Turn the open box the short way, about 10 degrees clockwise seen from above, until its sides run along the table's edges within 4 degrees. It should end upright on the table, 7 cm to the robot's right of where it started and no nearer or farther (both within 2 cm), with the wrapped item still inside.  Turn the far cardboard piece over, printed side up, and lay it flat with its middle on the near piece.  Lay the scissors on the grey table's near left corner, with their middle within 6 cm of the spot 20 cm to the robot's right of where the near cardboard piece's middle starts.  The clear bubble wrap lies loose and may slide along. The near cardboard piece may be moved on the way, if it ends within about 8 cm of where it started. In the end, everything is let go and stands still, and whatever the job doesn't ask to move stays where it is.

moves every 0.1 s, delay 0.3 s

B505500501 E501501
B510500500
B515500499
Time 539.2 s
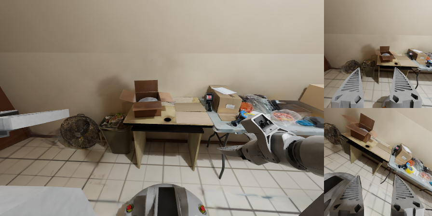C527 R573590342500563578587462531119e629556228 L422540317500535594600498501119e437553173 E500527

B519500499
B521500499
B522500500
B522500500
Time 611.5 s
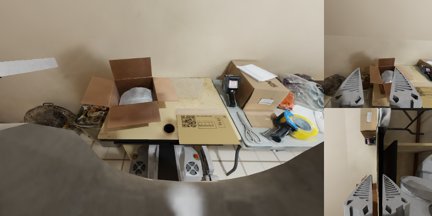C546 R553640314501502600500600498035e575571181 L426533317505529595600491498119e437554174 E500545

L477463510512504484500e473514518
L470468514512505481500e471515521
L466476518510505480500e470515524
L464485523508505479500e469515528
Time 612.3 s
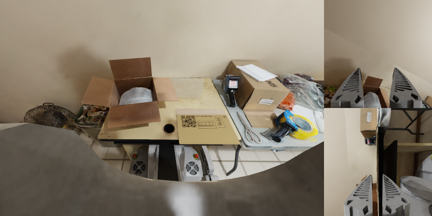C546 R553640314501502600500600498035e575571181 L407515331525496597580445477119e416564190 E500545

L478543554495504482500e476508537
L486551555492504483500e478506537
L492559554490504485500e480504537
L498565551489504488500e482503536
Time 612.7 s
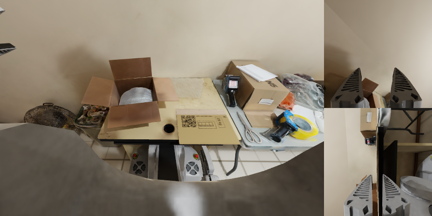C546 R553640314501502600500600498035e575571181 L396530351530492595559423475119e405568204 E500545

L503567546489503491500e485501534
L507565540488503493500e487500531
L508563533488503494500e489499528
L508559526489502496500e491498525
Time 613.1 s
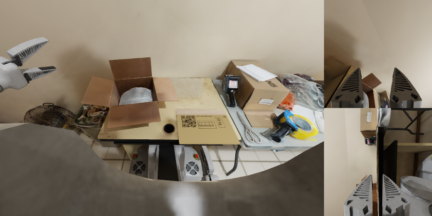C546 R553640314501502600500600498035e575571181 L397558372536502593542410486119e398569218 E500545

L507552520490501497500e493498520
L505542514492501498500e495498516
L502531509494501500500e496499512
L501517506497500500500e498499507
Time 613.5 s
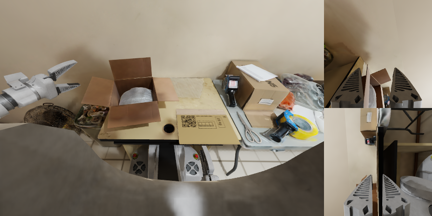C546 R553640314501502600500600498035e575571181 L403586383541516590535406501119e394569228 E500545

L501506503e499500503
hold
hold
hold
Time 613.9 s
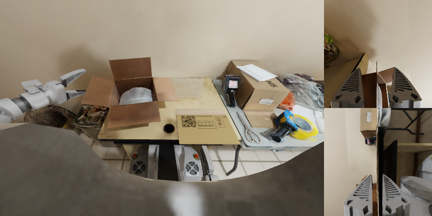C546 R553640314501502600500600498035e575571181 L403592385541520589535406505119e393569232 E500545

hold
L504502503500500500468
L508504506500500500468
L509503507500500500487
L507502506
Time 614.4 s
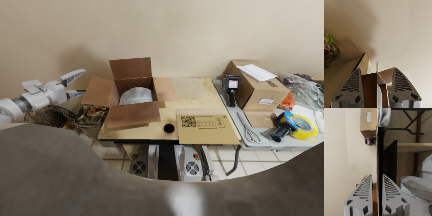C546 R553640314501502600500600498035e575571181 L404593386541520589534406505092e394569232 E500545

L507502505500500501470
L507503505500500501469
L507503505500500500486
L506502504
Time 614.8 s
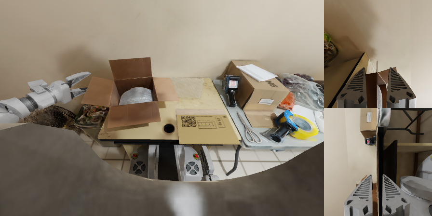C546 R553640314501502600500600498035e575571181 L407594388541520589535406505070e394570233 E500545

L505502504
L504502504
L503501503
L503501502500500500469
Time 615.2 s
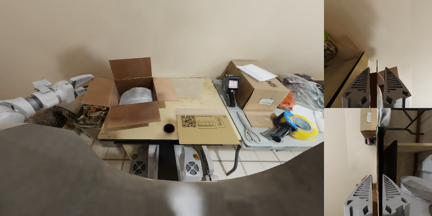C546 R553640314501502600500600498035e575571181 L409595390541520589535406505055e395572234 E500545

L504502502500500500469
L504502502500500501486
L504501503
L504501503
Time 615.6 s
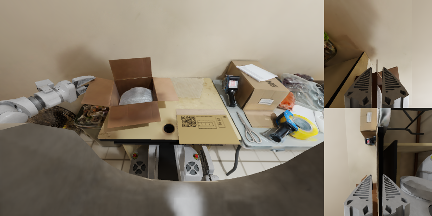C546 R553640314501502600500600498035e575571181 L411596391541520589535406505021e395572235 E500545

L504501502
L504502502
L504502503
L503502503
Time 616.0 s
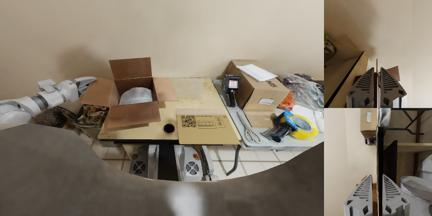C546 R553640314501502600500600498035e575571181 L412596392541520589535406505023e396573235 E500545

L503501502
L503501502
L502501501500500500477
L501501500500500500477
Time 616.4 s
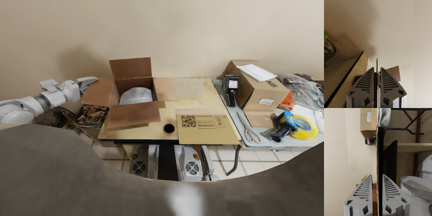C546 R553640314501502600500600498035e575571181 L413597393541520589535406505023e396573236 E500545

L501500500500500500494
hold
hold
hold
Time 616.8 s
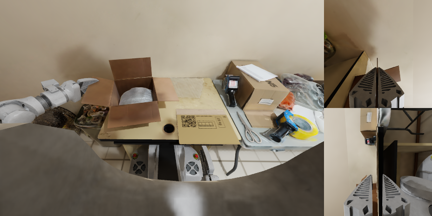C546 R553640314501502600500600498035e575571181 L413597393541520589535406505004e396574236 E500545

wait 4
L506500502500502500497
L511500505500503500496
L513500505500504500497
L514500505500504500497
L514500505500504500496
L514499505500504500497
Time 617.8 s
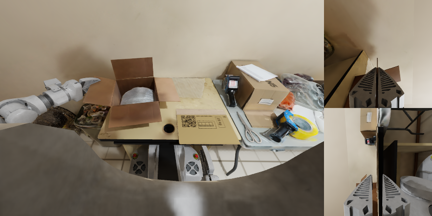C546 R553640314501502600500600498035e575571181 L417597394543520588535406504004e396573239 E500545

L513499505500504500497
L512499505500503500497
L511499504500503500496
L509499503
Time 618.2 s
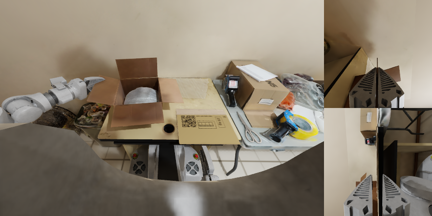C546 R553640314501502600500600498035e575571181 L422597397548520586535406502004e395573242 E500545

L508499503500502500496
L508500503500503500497
L507500502
L506500502
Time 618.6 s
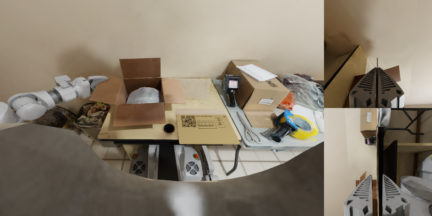C546 R553640314501502600500600498035e575571181 L426597398550520584535406501004e395573245 E500545

L506500502500502500496
L506500502
L504500501
L504500500500501500496
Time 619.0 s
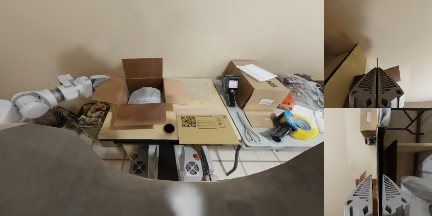C546 R553640314501502600500600498035e575571181 L429597400553520583535406500004e395573247 E500545

L504500501
L504500501500502500497
L504500501
L504500501
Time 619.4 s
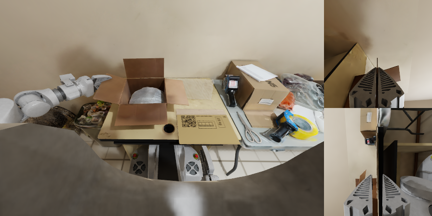C546 R553640314501502600500600498035e575571181 L431597400554520582535406500004e395572249 E500545

L505500501500501500497
L505500501
L504500501500502500497
L504501501
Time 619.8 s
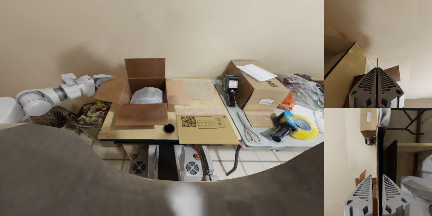C546 R553640314501502600500600498035e575571181 L432597401555520581535406499004e395572250 E500545

L504500501
L503500500
hold
hold
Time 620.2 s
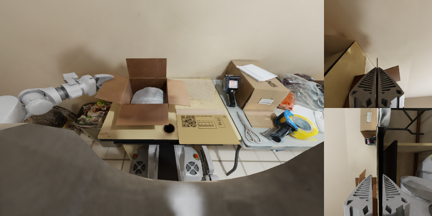C546 R553640314501502600500600498035e575571181 L434597402556520581535406498004e395572251 E500545

hold
hold
L501501500500501500521
L501501500500501500521
L499500500500500500515
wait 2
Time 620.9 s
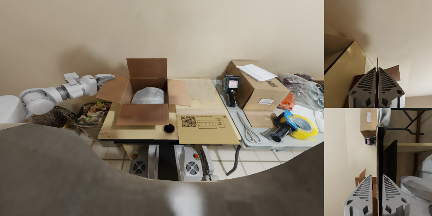C546 R553640314501502600500600498035e575571181 L435597401557520580535406498021e395572252 E500545

hold
hold
L494498499500500501516
L491496498500500501516
L491495497500500500509
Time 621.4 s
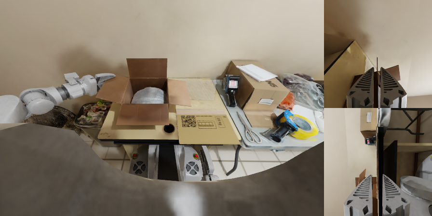C546 R553640314501502600500600498035e575571181 L435597402557520580535406498022e395572252 E500545

L493496497
L493496497
L494496497500500500500
L496497498
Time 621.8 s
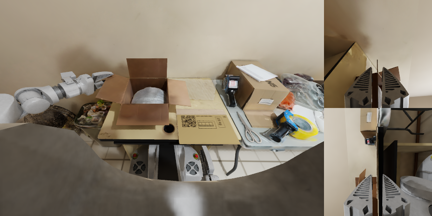C546 R553640314501502600500600498035e575571181 L431596401556520580536407498038e394570252 E500545

L497498498500500500516
L497497498500500500516
L496497498500500500508
L497498497
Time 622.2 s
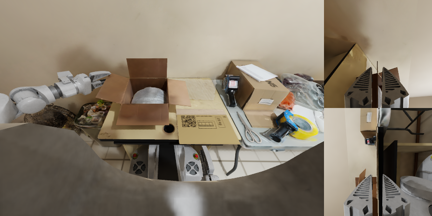C546 R553640314501502600500600498035e575571181 L428594401555520581537407498045e393569251 E500545

L497498498
L497498498
L497497498
L498496498
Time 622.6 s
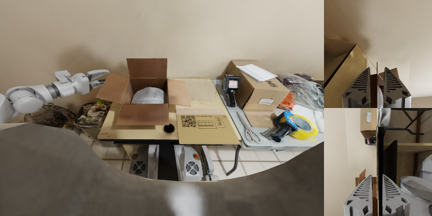C546 R553640314501502600500600498035e575571181 L426594400555521581537407499052e392569251 E500545

L498496498
L497497498
L497497499500500500500
L497497499
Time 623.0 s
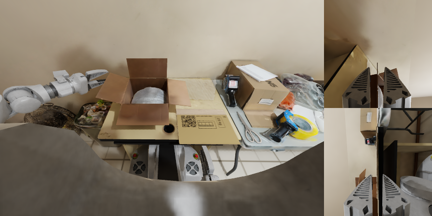C546 R553640314501502600500600498035e575571181 L425593400555521581537407499052e392568251 E500545

L498497498
L499498498
hold
hold
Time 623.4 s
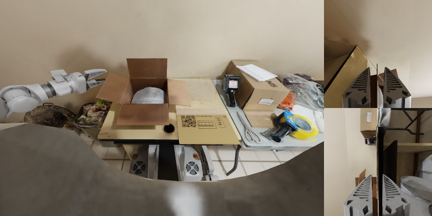C546 R553640314501502600500600498035e575571181 L423592399555521581537407499052e391567250 E500545

hold
hold
hold
hold
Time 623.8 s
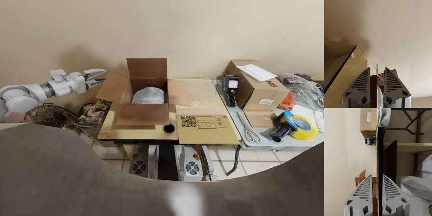C546 R553640314501502600500600498035e575571181 L423592399555521581537407499052e391567250 E500545

hold
hold
hold
hold
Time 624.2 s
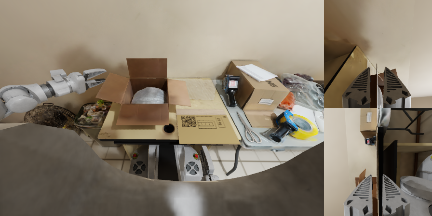C546 R553640314501502600500600498035e575571181 L423592399555521581537407499052e391567250 E500545

hold
hold
hold
hold
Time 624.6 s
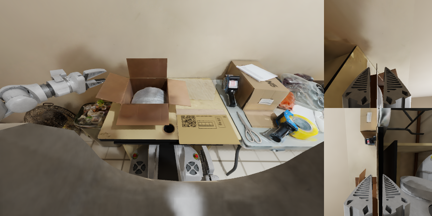C546 R553640314501502600500600498035e575571181 L423592399555521581537407499052e391567250 E500545

done
